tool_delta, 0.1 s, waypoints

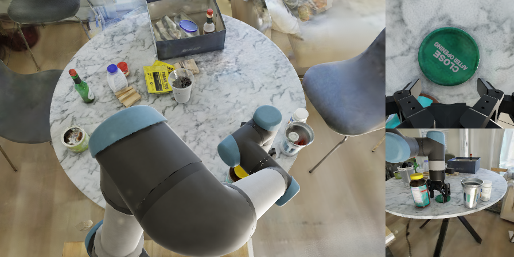R 202 926 334, 0 99 -11, 100 0 2, 85. Camera 943, 0 89 46, 100 0 0

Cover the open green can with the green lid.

R502500505500503500499
